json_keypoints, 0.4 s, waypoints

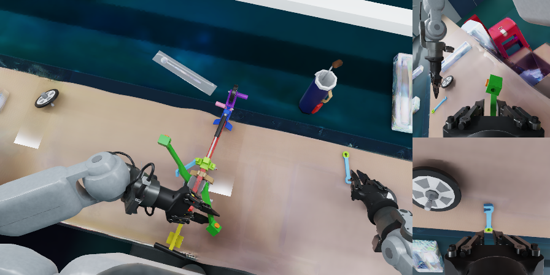R 437 -397 50, 68 16 -71, -21 98 1, 18. L 205 -30 172, -6 -85 -52, -78 36 -51, 22. Camera 136 -28 1060, 28 7 -96, 24 -97 0
{"right": {"points": [354.9, -415.7, 136.0, 440.8, -415.1, 50.0, 432.6, -377.9, 50.6]}, "left": {"points": [212.3, 72.7, 234.0, 188.5, -22.3, 161.5, 221.5, -37.5, 182.9]}}

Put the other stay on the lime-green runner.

{"right": {"points": [359.9, -413.2, 125.0, 446.3, -411.2, 39.6, 437.4, -374.7, 39.7]}, "left": {"points": [212.1, 72.6, 233.8, 188.1, -22.4, 161.3, 221.3, -37.7, 182.8]}}
